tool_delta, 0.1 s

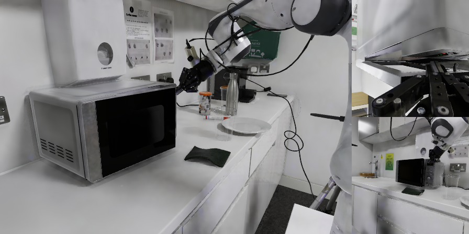R 2 167 913, -77 55 -32, 37 80 47, 0. Camera 395, 0 29 96, 100 0 0

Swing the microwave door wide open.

R501509503499490497500
